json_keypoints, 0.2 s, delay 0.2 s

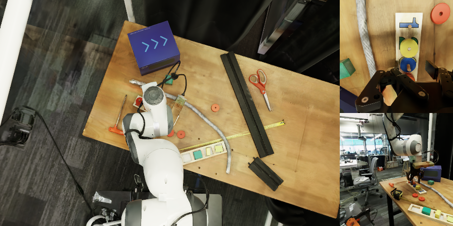R 569 57 43, 2 0 -100, -91 41 -2, 56. Camera 332 -14 1374, 17 1 -99, 6 -100 0
{"arm": {"points": [566.1, 56.9, 162.8, 603.5, 41.6, 43.6, 534.5, 72.7, 42.0]}}

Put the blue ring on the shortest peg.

{"arm": {"points": [576.9, 59.0, 149.7, 611.3, 44.3, 29.6, 542.9, 75.2, 29.7]}}
